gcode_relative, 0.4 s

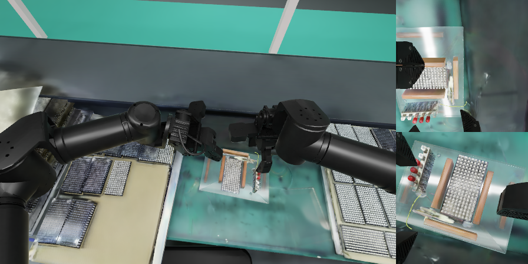R 436 -211 71, -12 -1 -99, 99 10 -12, 98. L 434 -69 94, 0 -41 -91, -18 -90 41, 0. Camera 163 -4 740, 50 1 -87, 1 -100 0

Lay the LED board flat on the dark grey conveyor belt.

T1 G91 G1 X-12.4 Y10.6 Z8.9 A-3.9 B-4.0 C9.1 S97.0
T2 G91 G1 X9.7 Y16.2 Z3.7
